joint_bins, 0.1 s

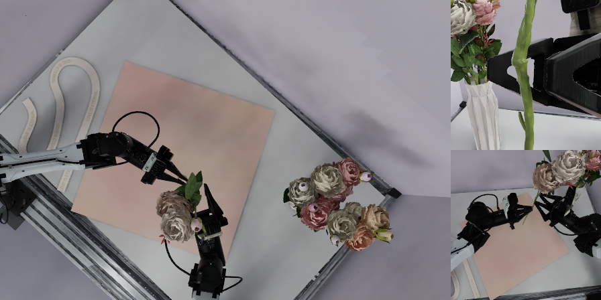R joints 31 98 62 57 -21 21, 402 -84 382, 56 76 32, -83 51 23, 45. L joints -38 117 94 26 43 -3, 398 -44 334, 18 -98 1, -98 -18 -2, 5. Camera 460 -122 1350, 6 5 -100, 66 -75 0

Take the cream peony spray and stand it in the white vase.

129 129 131 126 129 128 122 128 128 128 128 128 128 0
